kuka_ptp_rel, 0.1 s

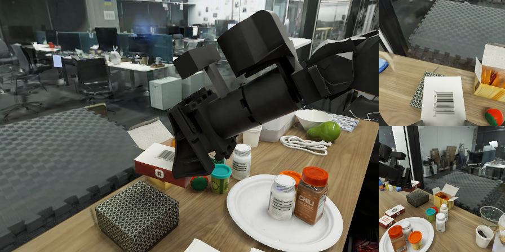R joints 11 118 106 -21 -4 -3, 564 120 158, 81 22 -54, 27 -96 1, 57. Camera 341 381 374, 59 -71 -39, -77 -63 -1

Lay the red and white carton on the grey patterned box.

PTP_REL {A1 0.82, A2 4.95, A3 7.14, A4 -1.98, A5 1.53, A6 1.07}
GRIP(52.2)
